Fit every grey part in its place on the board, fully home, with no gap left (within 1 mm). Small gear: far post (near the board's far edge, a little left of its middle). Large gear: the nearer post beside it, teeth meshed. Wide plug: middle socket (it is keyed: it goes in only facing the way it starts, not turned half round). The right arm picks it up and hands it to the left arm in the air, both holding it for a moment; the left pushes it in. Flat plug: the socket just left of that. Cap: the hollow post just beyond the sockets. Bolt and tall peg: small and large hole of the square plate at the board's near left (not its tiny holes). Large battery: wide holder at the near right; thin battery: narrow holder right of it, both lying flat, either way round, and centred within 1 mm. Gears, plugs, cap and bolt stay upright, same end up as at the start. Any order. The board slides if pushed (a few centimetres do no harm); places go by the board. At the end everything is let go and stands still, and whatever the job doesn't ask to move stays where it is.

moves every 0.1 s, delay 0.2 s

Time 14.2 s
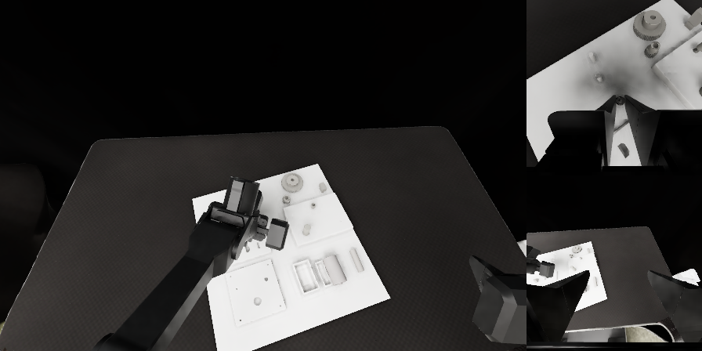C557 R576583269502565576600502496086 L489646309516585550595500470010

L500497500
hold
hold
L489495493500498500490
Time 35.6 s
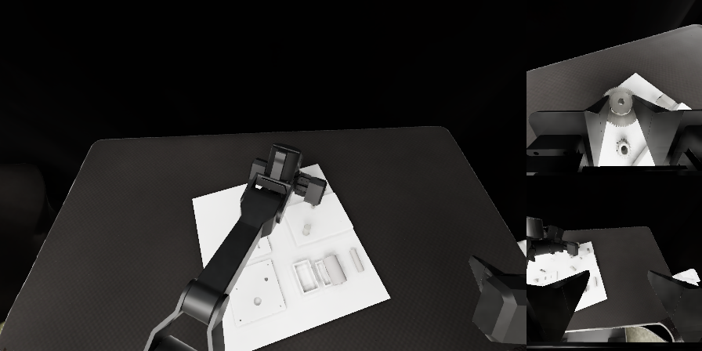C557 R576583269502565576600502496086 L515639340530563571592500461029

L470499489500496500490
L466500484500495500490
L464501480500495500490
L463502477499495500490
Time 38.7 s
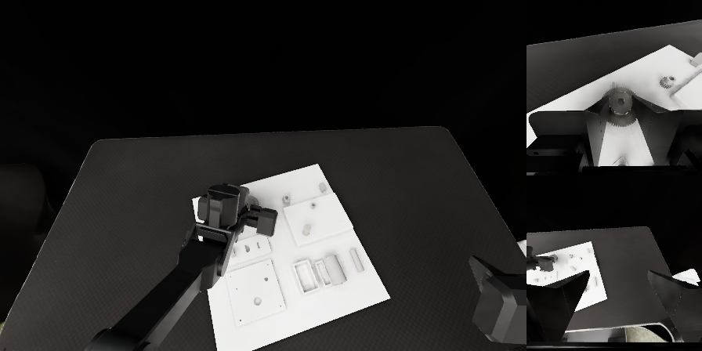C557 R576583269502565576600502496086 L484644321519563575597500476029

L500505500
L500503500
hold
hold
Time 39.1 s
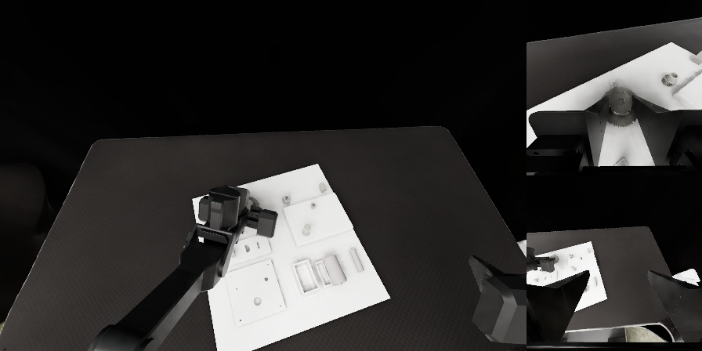C557 R576583269502565576600502496086 L484646321519563575597500476029

hold
L501500500500500500514
L501499501500500500512
L500499501500500500511
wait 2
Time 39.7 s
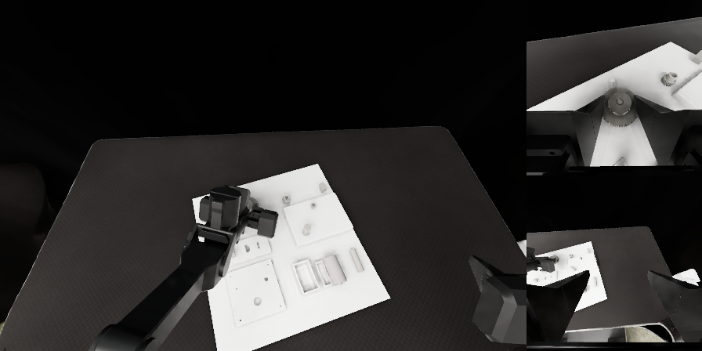C557 R576583269502565576600502496086 L484646321519563575597500475041

L501499500
L500494500
L500489501
L501485500
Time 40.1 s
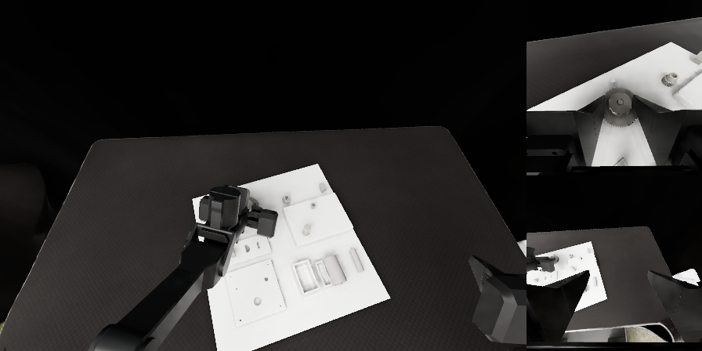C557 R576583269502565576600502496086 L484646321519563575597500475040

L500484500
L500490500
L500496500
hold
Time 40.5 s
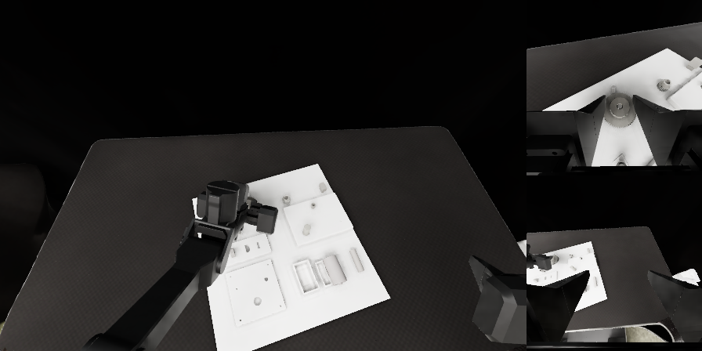C557 R576583269502565576600502496086 L484640322519563575597500475040

hold
L502501501
L508501505498501501500
L516500509496502501500
L524500511494504502500
L529502511493505502500
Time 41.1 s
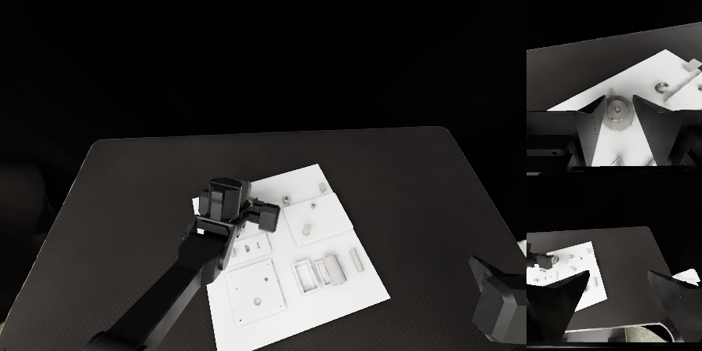C557 R576583269502565576600502496086 L486640323519564574597500474040

L532502510492505503500
L534501507492505503500
L533501504493506503500
L530501501493505503500
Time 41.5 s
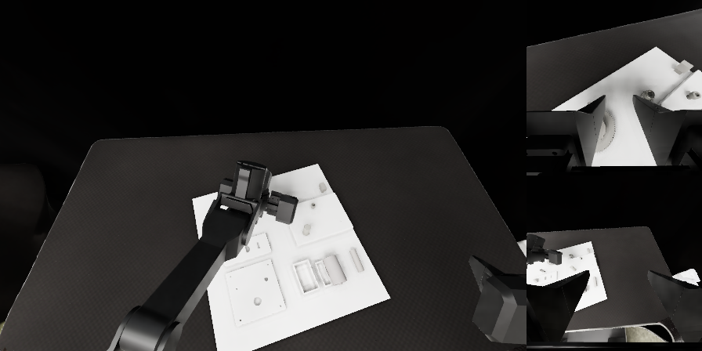C557 R576583269502565576600502496086 L498641327522572566595500468040

L525501499494504503500
L519501498495503502500
L512501498497502501500
L505501499
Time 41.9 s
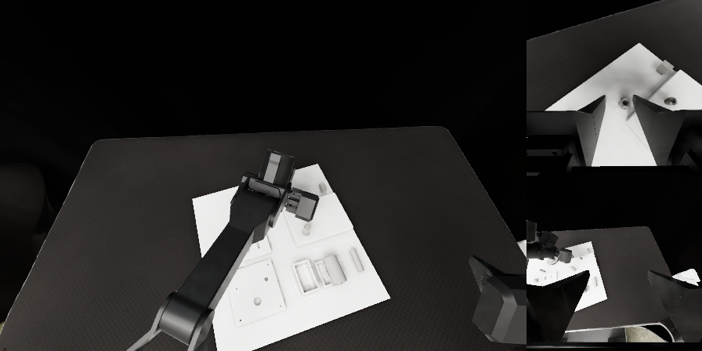C557 R576583269502565576600502496086 L509642327523579557592501462040

hold
hold
hold
hold
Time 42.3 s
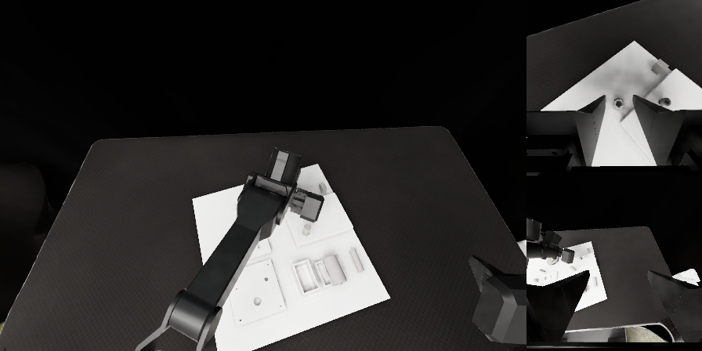C557 R576583269502565576600502496086 L511642327523580555592501461040

L499502499500500500490
L499505499500500500490
L498507499
L499505499
L499505499
L500504500
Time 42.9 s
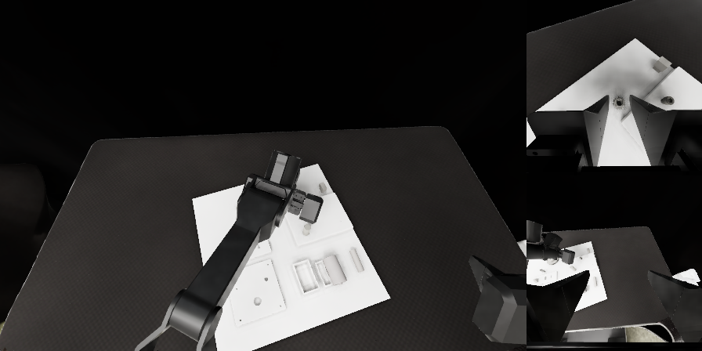C557 R576583269502565576600502496086 L511644327523580555592501461030

L501504500
L501503500500501500490
L500504499500501500490
L500502499500500500478
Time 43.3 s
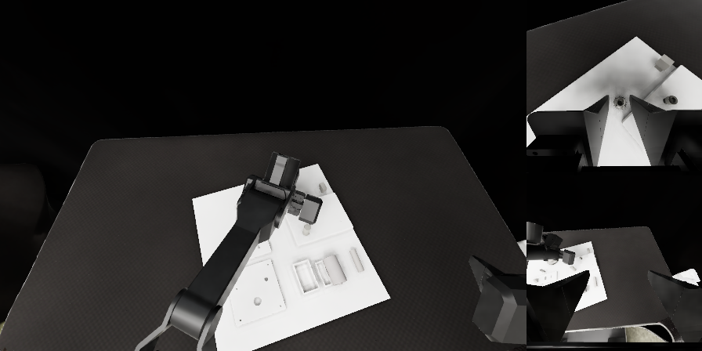C557 R576583269502565576600502496086 L511645327523580556592501461026

L499502499500500500481
L500500500500500500488
L500500500500500500488
L500500500500500500488
